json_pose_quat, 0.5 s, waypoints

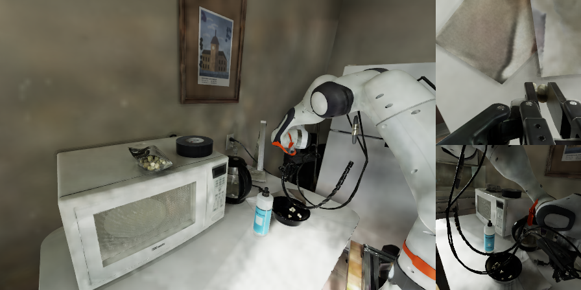R 462 -469 81, -1 0 -100, 45 89 -1, 17. Camera 190 538 573, 59 -75 -30, -77 -64 5
{"arm": {"position": [0.462, -0.469, 0.081], "rotation": [0.006, -0.233, -0.973, 0.001], "gripper": 0.017}}

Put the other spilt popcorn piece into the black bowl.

{"arm": {"position": [0.402, -0.292, 0.089], "rotation": [0.001, -0.083, -0.997, 0.002]}}
